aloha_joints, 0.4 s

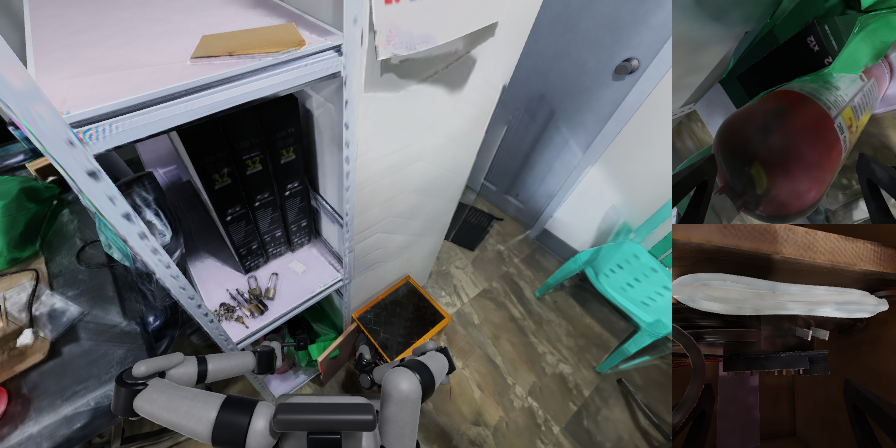R joints -40 31 -107 -88 -92 57 -77, 373 -180 295, 60 -49 -63, 63 77 0, 82. L joints -85 72 -113 -141 14 53 4, 302 185 523, 58 2 -82, -82 2 -57, 89. Camera -88 -32 1579, 64 2 -76, 1 -100 -2
[-1.475, 1.261, -1.967, -2.457, 0.245, 0.926, 0.067, 0.99, -0.691, 0.543, -1.865, -1.533, -1.604, 0.999, -1.348, 0.91]

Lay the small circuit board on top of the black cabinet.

[-1.475, 1.261, -1.967, -2.457, 0.245, 0.926, 0.067, 0.99, -0.684, 0.538, -1.861, -1.523, -1.600, 1.004, -1.348, 0.97]
